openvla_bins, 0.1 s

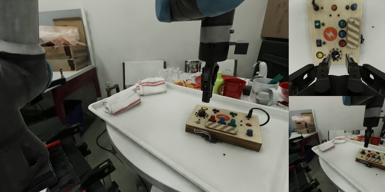R 198 -5 464, 5 91 40, -52 37 -77, 32. Camera 313, -6 -91 -40

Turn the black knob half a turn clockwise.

129 130 127 128 128 128 96
